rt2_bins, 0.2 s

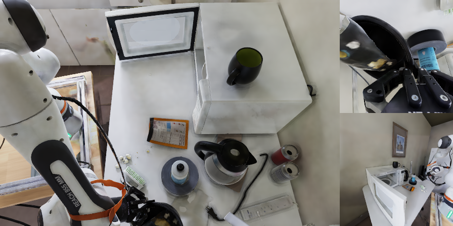R 307 -436 140, 74 0 -67, 6 99 8, 12. Camera 357 -515 960, 11 45 -89, 97 -24 0

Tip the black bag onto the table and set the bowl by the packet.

0 127 127 130 142 107 127 254
